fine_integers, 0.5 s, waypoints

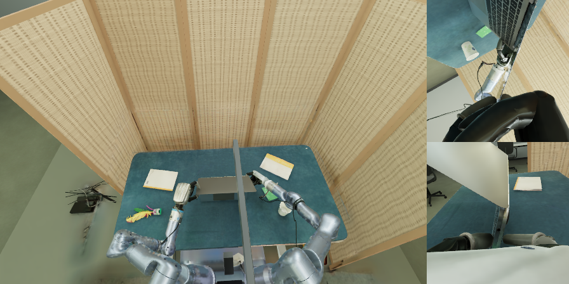R 505 -134 151, -12 95 -30, 99 9 -11, 12, tips -8 99 107, -29 115 142, -33 74 91, -46 78 77, -59 77 63. L 390 132 303, 23 -90 -37, 87 1 50, 4, tips 2 109 95, 25 117 127, 34 86 85, 42 90 62, 55 91 47. Camera -80 52 1272, 63 0 -78, -3 -100 -2
50485,-13351,15064,-13946,-14091,-8950,1213,-772,9850,10709,-2934,11490,14217,-3320,7361,9081,-4603,7846,7714,-5864,7736,6320,39023,13173,30335,16088,11580,-4972,406,246,10931,9498,2538,11689,12692,3366,8606,8533,4164,9039,6157,5454,9083,4733

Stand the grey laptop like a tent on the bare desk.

50289,-13655,14442,-14094,-14121,-8793,0,-788,9828,10760,-2931,11430,14198,-3320,7362,9081,-4601,7846,7711,-5864,7736,6320,37370,13280,29672,16382,11637,-5228,2938,443,10609,10323,2453,12503,13008,3366,8606,8533,4164,9038,6157,5453,9083,4733
